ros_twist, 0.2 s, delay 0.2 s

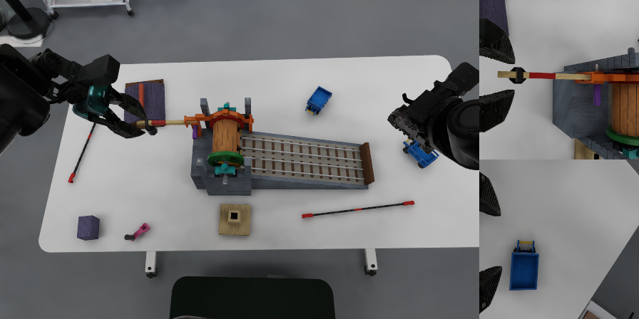R 533 -401 94, 22 -28 -93, -76 -65 1, 65. L 535 267 153, 1 -50 -87, -100 0 -1, 36. Camera 146 -4 860, 39 4 -92, 2 -100 -4

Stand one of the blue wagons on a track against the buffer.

right_twist: {linear: {x: 0.070, y: 0.128, z: 0.011}, angular: {x: -0.05, y: -0.03, z: 0.17}}
right_gripper: {position: 0.064}
left_twist: {linear: {x: 0.001, y: 0.044, z: 0.050}, angular: {x: 0.11, y: -0.20, z: -0.19}}
left_gripper: {position: 0.036}
